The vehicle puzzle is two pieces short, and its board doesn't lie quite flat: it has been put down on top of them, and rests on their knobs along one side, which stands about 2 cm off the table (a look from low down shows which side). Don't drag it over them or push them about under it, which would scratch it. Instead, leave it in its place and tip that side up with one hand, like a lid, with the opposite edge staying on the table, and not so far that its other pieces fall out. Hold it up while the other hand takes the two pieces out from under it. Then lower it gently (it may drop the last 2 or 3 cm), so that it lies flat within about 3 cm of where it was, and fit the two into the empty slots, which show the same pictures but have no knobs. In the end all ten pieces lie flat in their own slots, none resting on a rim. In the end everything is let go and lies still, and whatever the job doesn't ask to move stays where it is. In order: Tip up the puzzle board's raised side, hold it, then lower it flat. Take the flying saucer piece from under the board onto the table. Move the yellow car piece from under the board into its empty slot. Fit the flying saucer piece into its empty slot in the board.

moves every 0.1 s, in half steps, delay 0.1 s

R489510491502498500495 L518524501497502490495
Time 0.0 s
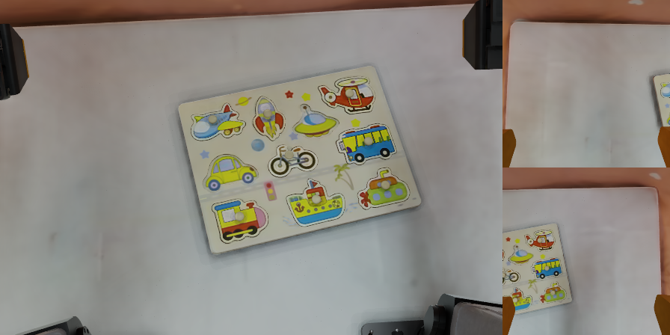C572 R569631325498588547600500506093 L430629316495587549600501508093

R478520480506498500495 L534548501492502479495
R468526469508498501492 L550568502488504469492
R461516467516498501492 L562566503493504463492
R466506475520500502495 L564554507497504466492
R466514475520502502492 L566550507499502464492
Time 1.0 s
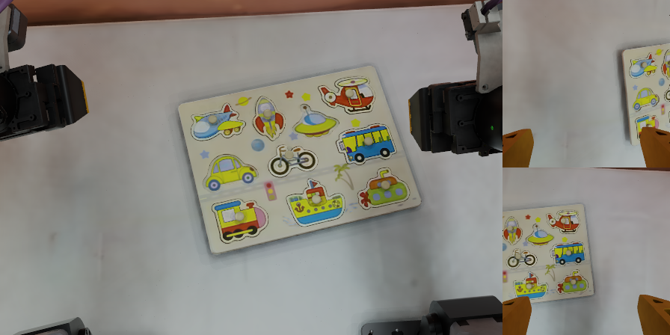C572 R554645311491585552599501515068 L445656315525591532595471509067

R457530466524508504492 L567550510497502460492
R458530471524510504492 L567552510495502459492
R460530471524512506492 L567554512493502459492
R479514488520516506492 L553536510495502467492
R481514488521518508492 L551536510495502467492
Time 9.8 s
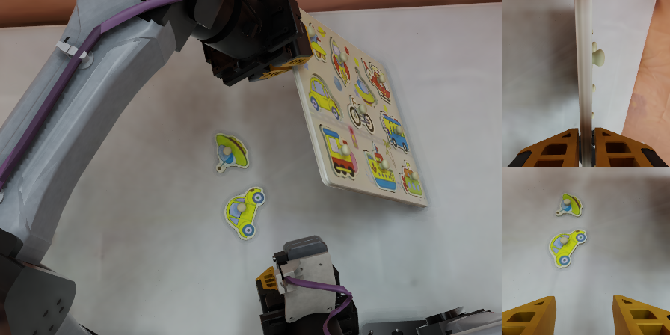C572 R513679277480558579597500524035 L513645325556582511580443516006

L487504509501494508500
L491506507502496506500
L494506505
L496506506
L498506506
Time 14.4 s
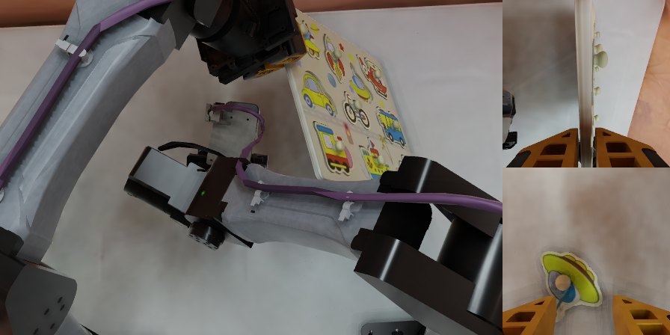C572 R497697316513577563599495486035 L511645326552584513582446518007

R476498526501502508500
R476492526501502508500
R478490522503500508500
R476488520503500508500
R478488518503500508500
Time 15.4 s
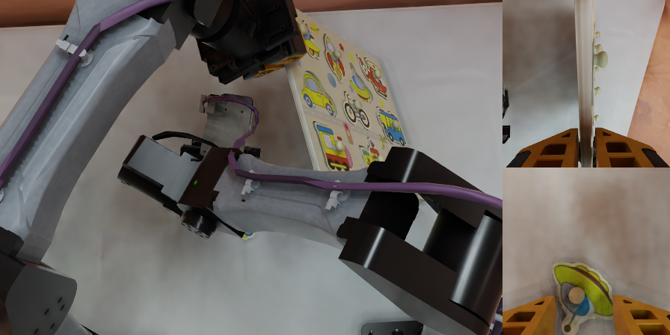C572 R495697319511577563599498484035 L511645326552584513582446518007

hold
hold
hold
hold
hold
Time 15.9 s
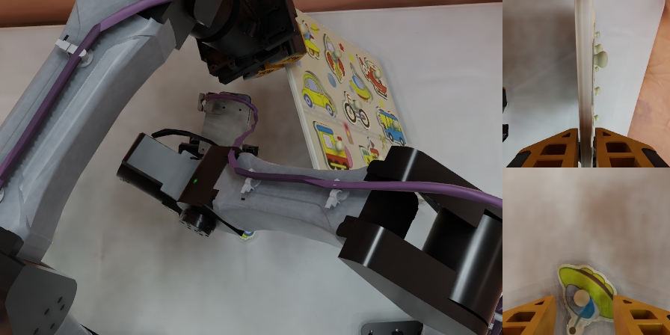C572 R494697320511577563599499485035 L511645326552584513582446518007

R498508504
R495516510
R495522508
R498522504
R498516500500500502495
R500512500500500502495
R504512498500500500492
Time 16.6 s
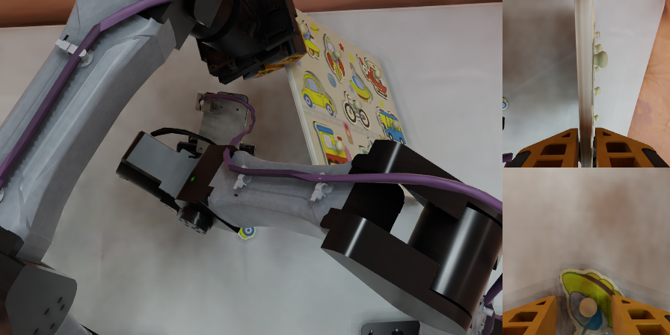C572 R493700321510577563599500485032 L511645326552584513582446518007

R506510497500500498494
R508510495498500498494
R510510495
R510510495
R511510493
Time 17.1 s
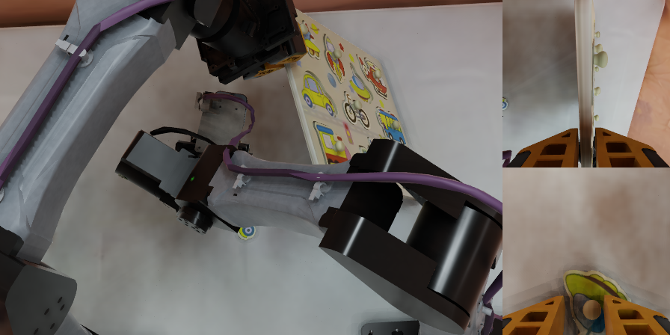C572 R492700322509577564599501485023 L511645326552584513582446518007

R511510493
R511510493
R506506495498500498495
R502502498500500498495
R502502498500500498492
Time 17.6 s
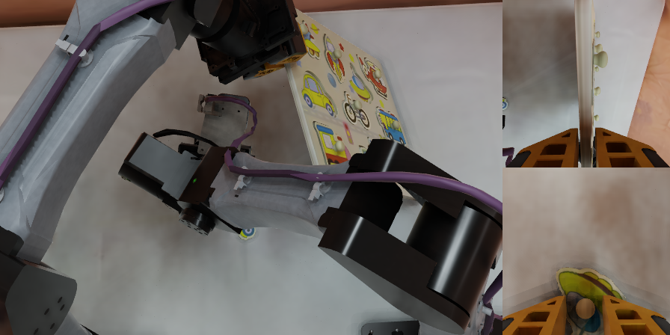C572 R493701321510577563599500485019 L511645326552584513582446518007

R502502498500500498492
R502502498500500498493
R502502498500500498495
R502502498500500498495
R504502500500500498495
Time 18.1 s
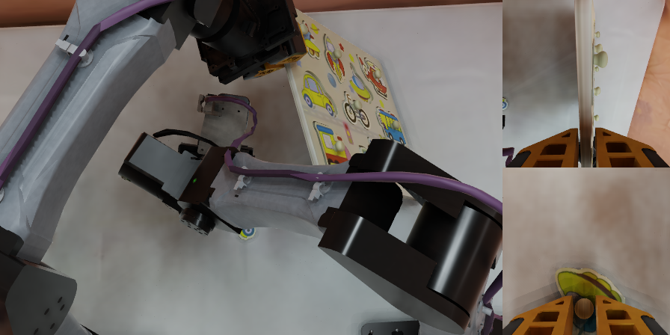C572 R493701321510577563599500485011 L511645326552584513582446518007

R504496500500500498506
R504490500
R502478498
R502466500
R500456500
R500446500
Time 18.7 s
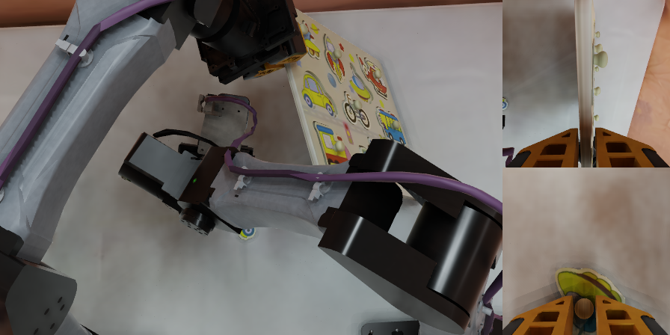C572 R493701321510577563599500485011 L511645326552584513582446518007

R500442502
R496440504
R489440507503500508500
R483442509505500510500
R481444510507500511500
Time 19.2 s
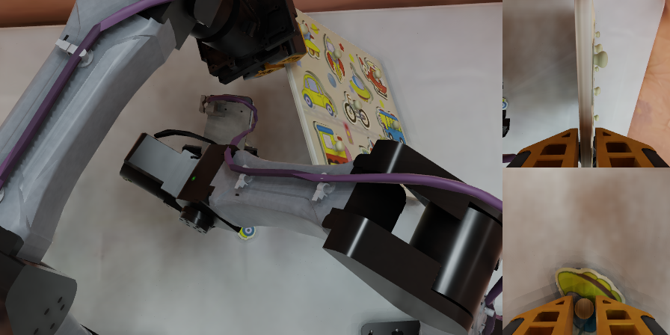C572 R496701320514578561599494485011 L511645326552584513582446518007

R481446510507500511500
R481448510507500513500
R481448510507500513500
R481454510507500511500
R487470507503500506500
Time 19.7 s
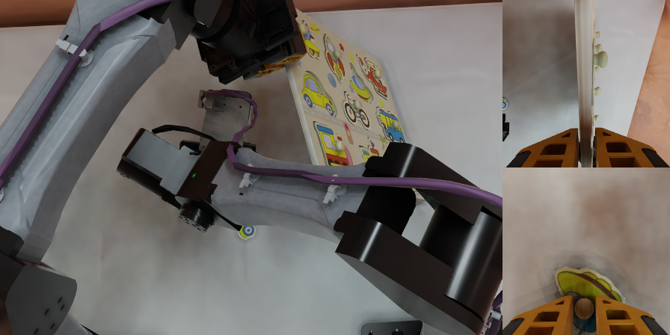C572 R494696321511577563599498485011 L511645326552584513582446518007

R498492502
R506504498
R504506496
R502504498
R502504498
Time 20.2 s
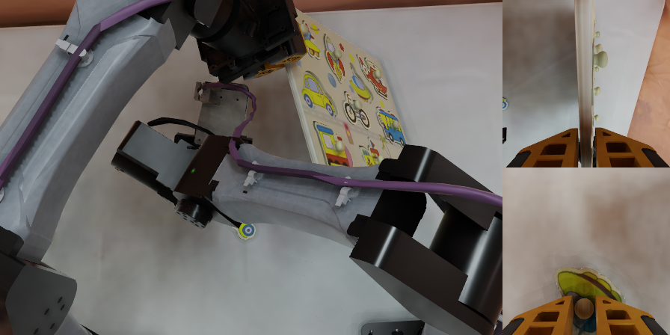C572 R493693321510577563599500485011 L511645326552584513582446518007

R502504500
R502504500
R502504498
R502504498
R502504498
R502504500
R502504500
R502504500
R505498488
R510492479500496500500
R519484463500494500500
R524474452500492500500
R527468438502490502500
R536472431502490500500
R546484424500490498500
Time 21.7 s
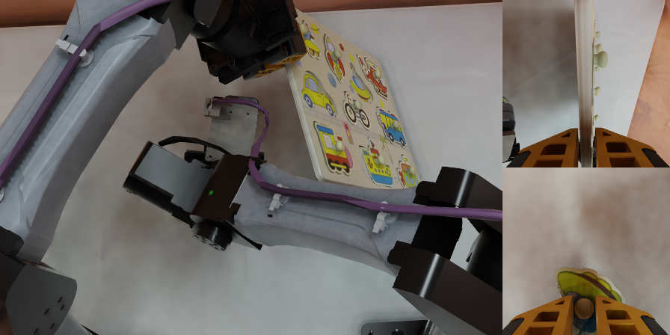C572 R497690314506577564599500490011 L511645326553584513582446518007

R551490422500492498500
R545496437502496498500
R545502437502496498500
R545506435504496498500
R550510430504494498500
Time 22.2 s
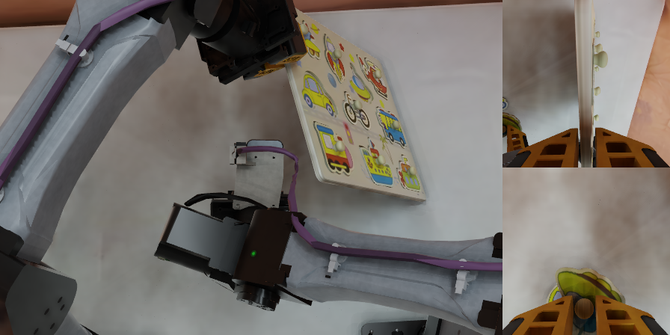C572 R504689299501577563600500499011 L511645326553584513582446518007

R544514425504494500500
R538520427504494500500
R532524430504496498500
R525530442506498498500
R518530457506502500500
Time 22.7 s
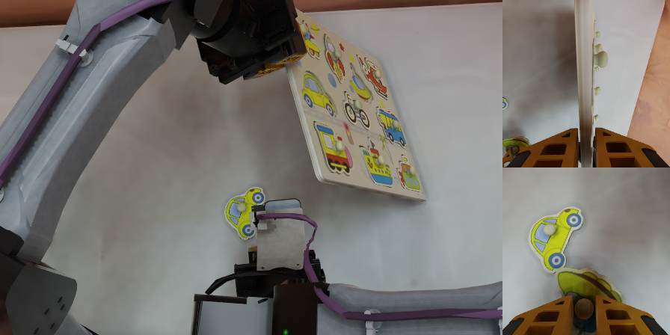C572 R509693283494578563599500510011 L511645326553584513582446518007

R515532469506502498500
R513526483506504497500
R511528493506504498500
R508526501506504500500
R506528502506504500500
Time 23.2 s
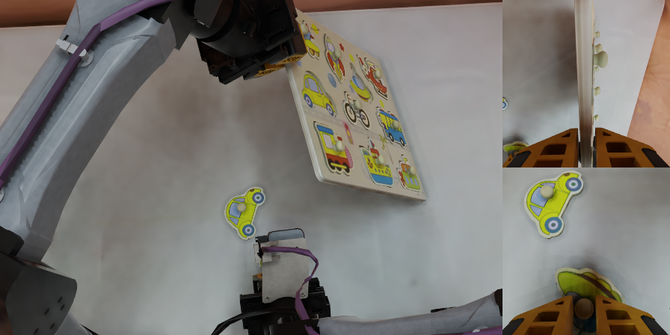C572 R510697277493578563599499512011 L511645326553584513582446518007

R502524502506502500500
R498520502506502502500
R500516504506502502500
R500512504506502500518
R502510504506502500518
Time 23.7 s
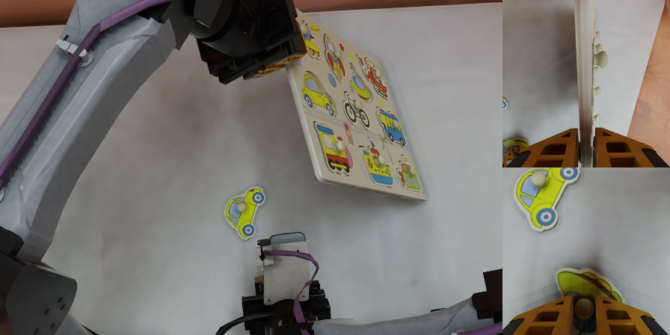C572 R510701276493578563599500512014 L511645326553584513582446518007

R502508504506502498512
R504506504
R504506504
R504506504
R500498504506502502500
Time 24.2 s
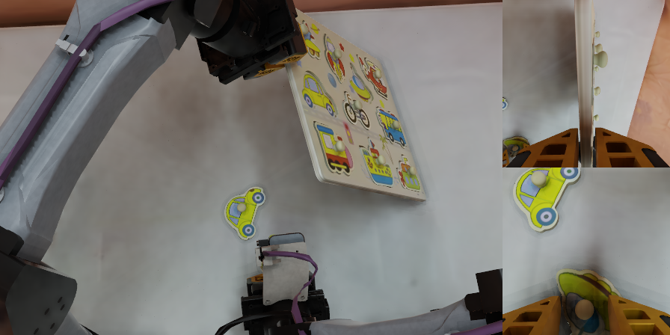C572 R510701277493577563599499511028 L511645326553584513582446518007

R496490506505502506500
R496488504503502506500
R496490502
R498492502
R498492500
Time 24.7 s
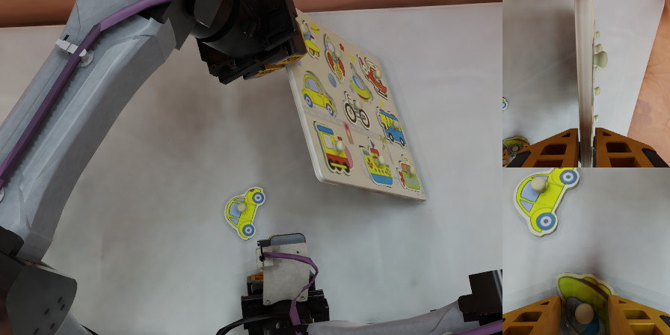C572 R510701277493575565599500510028 L511645326553584513582446518007

R498492500
R498492500
R498492500
R498494500
hold
hold
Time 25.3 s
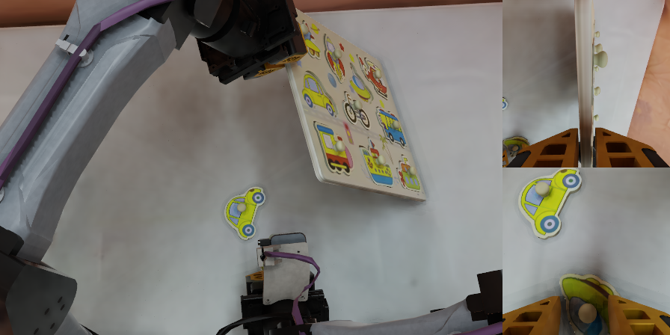C572 R510700277492575566599502510028 L511645326553584513582446518007

hold
R502480500
R502462500
R495440516500492498500
R484426529500486496500
R472448552500478494505
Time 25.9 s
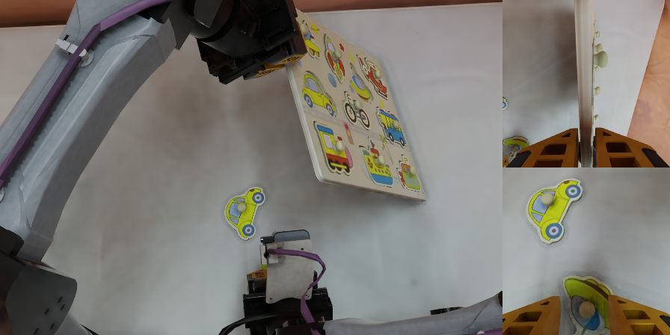C572 R509695278489575565599505511028 L511645326553584513582446518007

R464478569499470488505
R456504571497464488500
R454512544495466494500
R449516534494464498500
R449518530494466498500
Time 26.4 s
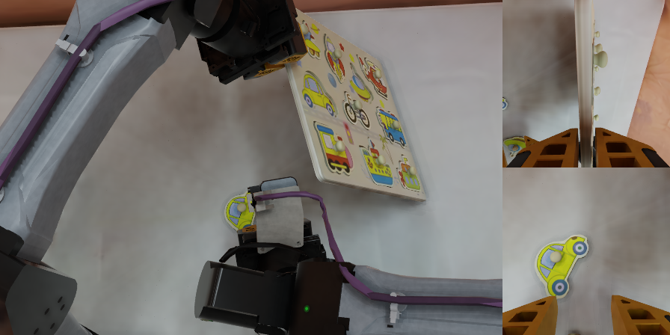C572 R507690291488575566598500519033 L511645326553584513582446518007

R451520532494468500500
R455522530494472500500
R458520523494474502500
R461522515494478502500
R465522511494480503500
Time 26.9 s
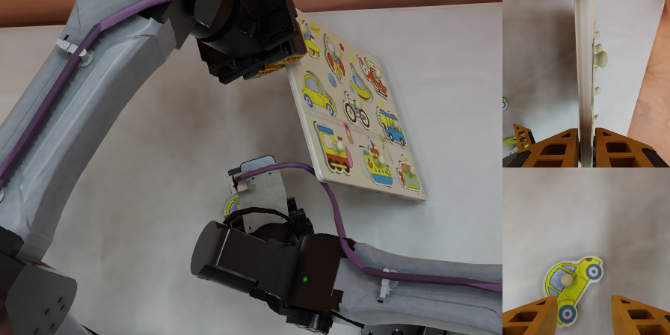C572 R503692297482576563595497530033 L511645326553584513582446518007

R467526507494482503500
R471526508496484504500
R471526508496486504500
R473522508496486506500
R475516506496488506500
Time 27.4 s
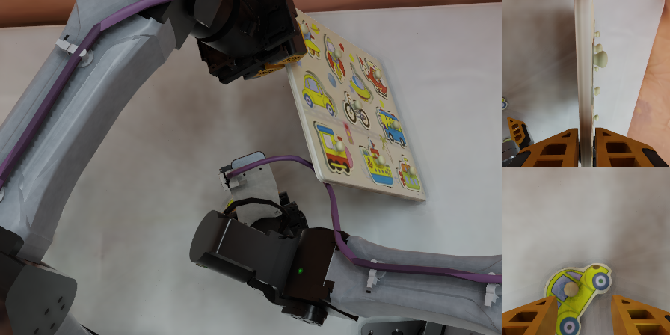C572 R501695299480576562594496535033 L511645326553584513582446518007

R476512502496490506500
R476510500496490506500
R478512500496492506500
R478510500496492506500
R482508501496494504500
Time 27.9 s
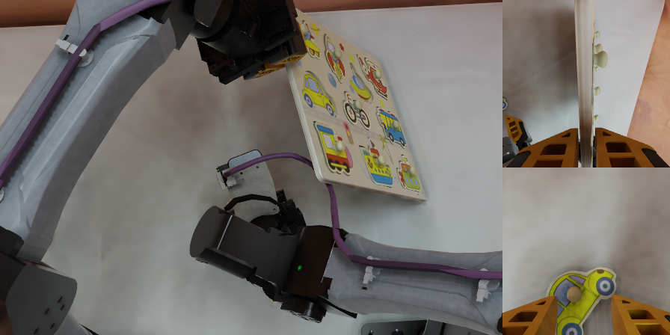C572 R500696300478576561593497537033 L511645326553584513582446518007

R488504501498496504500
R492500501
R496498500
hold
hold
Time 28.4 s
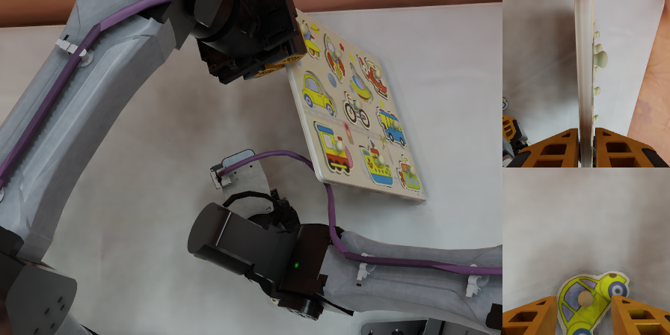C572 R498697300475577559592499540033 L511645326553584513582446518007

hold
R502510504
R500520506
R500526506
R498526504
R496516504500500502496
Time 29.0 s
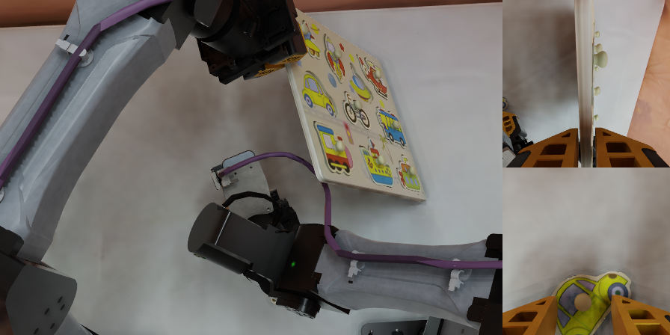C572 R498700300476577559592498539033 L511645326553584513582446518007

R494508503
R496504502500500502493
R498502500500500502495
R500504500500500500494
hold
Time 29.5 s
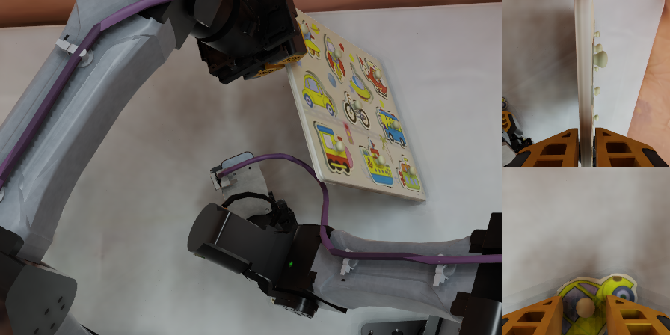C572 R497701301475577559592499539025 L511645326553584513582446518007

hold
hold
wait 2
R502502500500500500495
R502502500500500500495
R502502500500500498492
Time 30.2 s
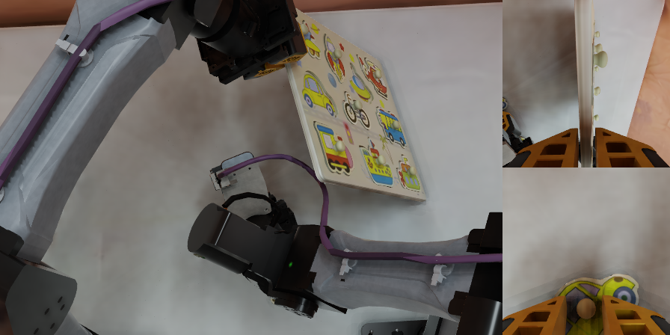C572 R497702301475577559592500539019 L511645326553584513582446518007

R502502498500500498492
R502502498500500498493
R502502498500500498495
R502502498500500498495
R502502500500500498495
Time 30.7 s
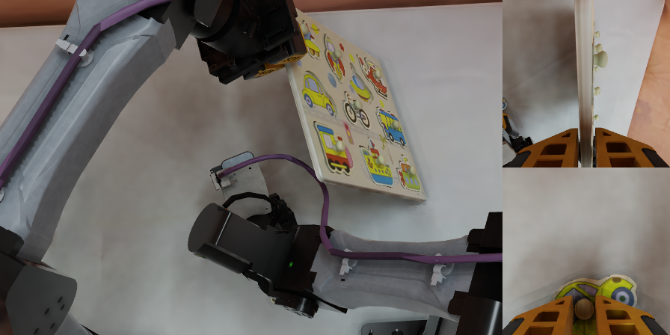C572 R497702301475577559592500539011 L511645326553584513582446518007

R504496500500500498506
R504490500
R502478498
R502466498
R502456500
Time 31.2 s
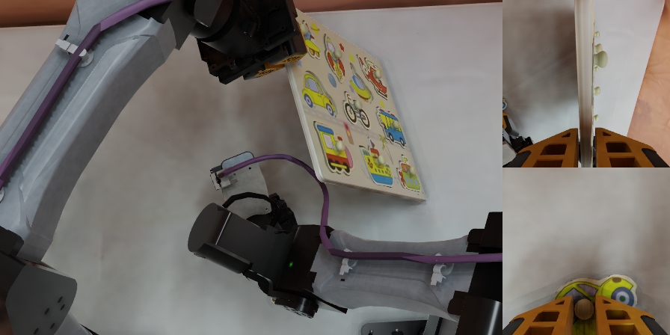C572 R497701301475577559592500539011 L511645326553584513582446518007

R498446502
R492444505
R485446507503500506500
R485454507503500508500
R486460505503500508500
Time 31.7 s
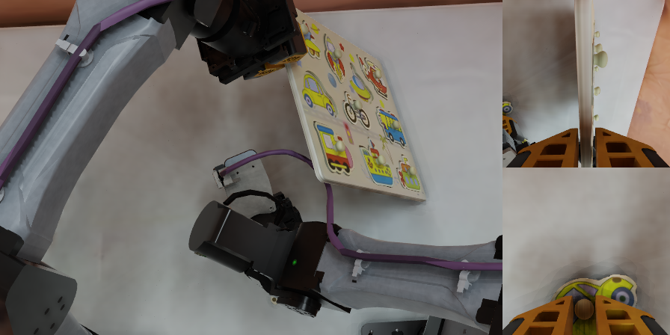C572 R499699300478579558592497539011 L511645326553584513582446518007

R485462507503500508500
R483462507503500508500
R481462507503500510500
R479460508503500510500
R481466507503500510500
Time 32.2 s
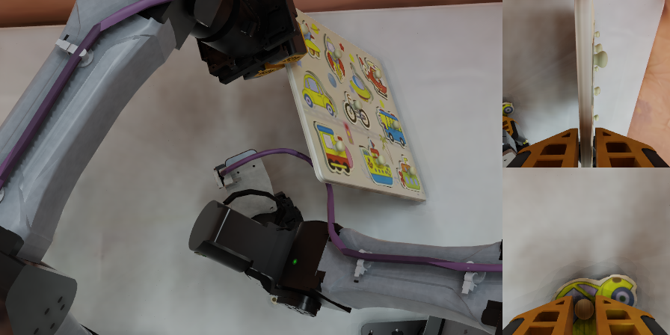C572 R499697300478579558592496539011 L511645326553584513582446518007

R490480503502500506500
R498496500
hold
hold
hold
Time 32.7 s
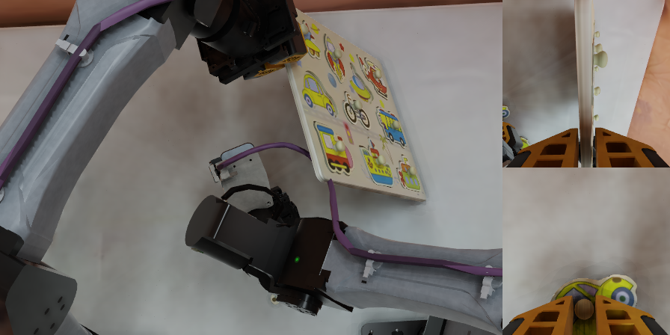C572 R498694301476577559592499539011 L511645326553584513582446518007

hold
R499496486500506500500
R498490470500514500500
R500482452500528500500
R505478442502540500500
R515478437504552498500
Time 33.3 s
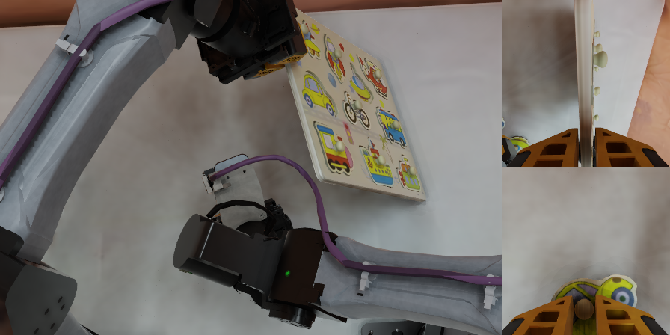C572 R495691295476578558593502537011 L511645326553584513582446518007

R529486434505560492500
R541490439505560488500 L478518494503500488500
R547490446507560489500 L457536488506500478500
R551490462509552489500 L447544484506500472500
R549492468509548487500 L447548486509502469500
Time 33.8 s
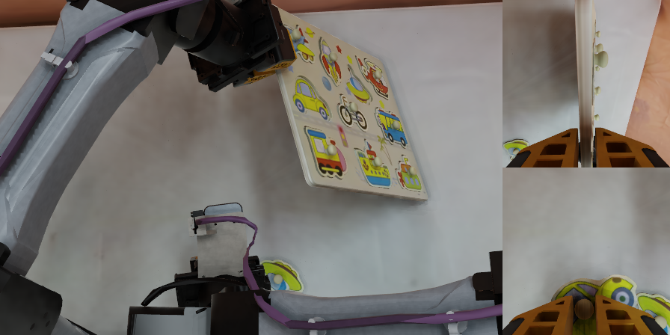C572 R491686279489580559599506512011 L507649325558580514578440518007

R547490470511544487500 L449550486509502467500
R542490473511538485500 L453548486511502469500
R541496485511526485500 L455552486511502469500
R542502501511518485500 L457556484511502467500
R540506507509510485500 L459554487511500469500
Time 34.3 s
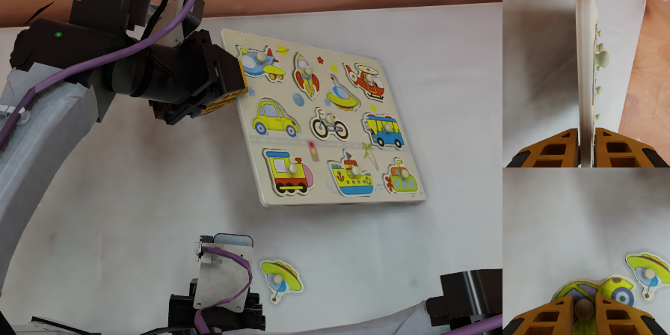C572 R493683272500580560599506491011 L497660323573567517565425515007

R532506507509506485500 L461558487511500469500
R530506506509504485500 L463560487513500467500
R528506506509502485500 L465558487513500469500
R524506506509500485500 L469562489513500469500
R517504507507500489500 L473568492513502467500
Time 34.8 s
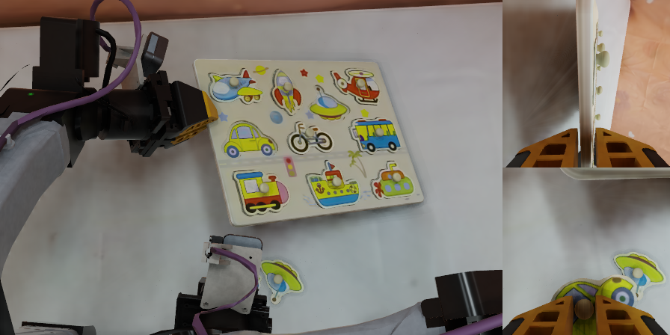C572 R496683272505579561599503488011 L488673320584550521548413512007

R511502507507500493500 L476566494513502469500
R508500505 L478572494509502483500
R504502504 L480576494506502495500
L485566493504500502500
L487572489499500518506
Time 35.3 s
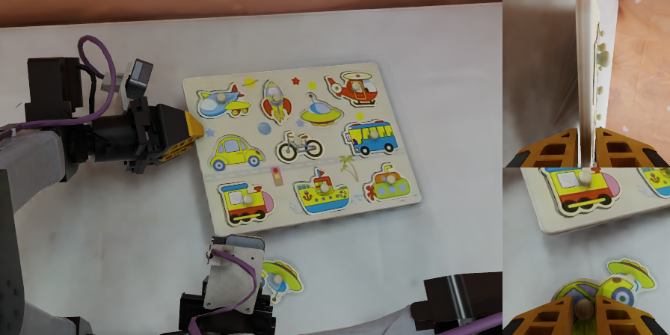C572 R497683273508577564599500487011 L484686320591535521535406508008

L487574487495498532500
L487576489492498544500
L485576491490496553500
L485568493489496557506
L480562494489496559500
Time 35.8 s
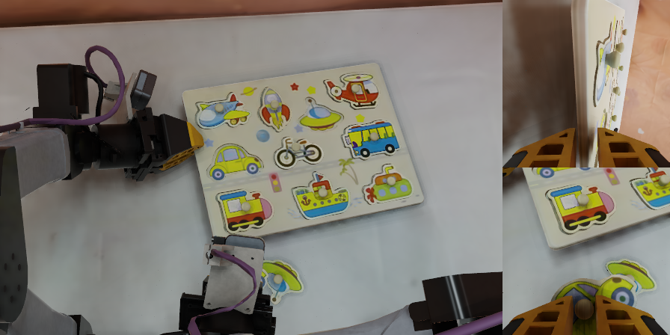C572 R497684273508577564599500488011 L483693319587545519544411510010

L474550494492496550514
L468538493495494540509
L464516493498496522509
L464500495503498512500
L451488490501498510507
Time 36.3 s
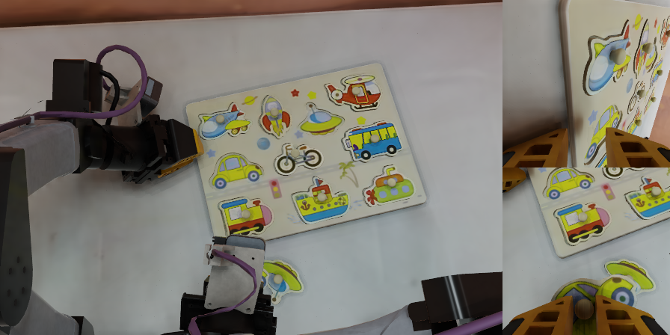C572 R497684273509576564599499488011 L481700318576563517561422514021

L439478485501498508505
L435456485505498516505
L439436483510500523500
L459432491514504521500
L456430492514504521500
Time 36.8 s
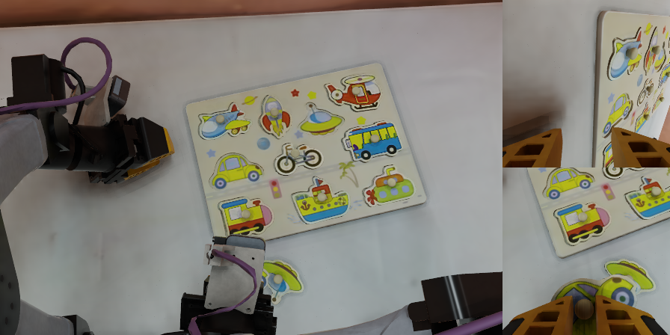C572 R497684273509576564599499488011 L470695317569569520568428516029

L457440488508502521500
L455444486508500521500
L461446487510500519500
L469452487509500517505
L475460490507500515505
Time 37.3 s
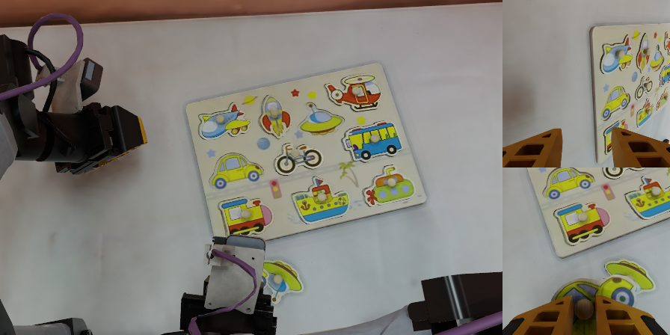C572 R497684273509576564599499488011 L462685317560576524576436512030

L478464494507500513500
L480466496509500511500
L480466498509500509500
L482466499511500509500
L484466501511500509500
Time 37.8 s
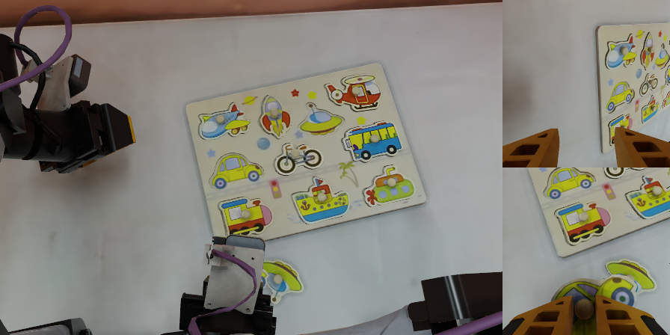C572 R497684273508577564599500488011 L459681316555580524580441512033

L484466501511500509500
L488470503509500507500
L490476503510500505500
L494480502510500503500
L494482502510500501500
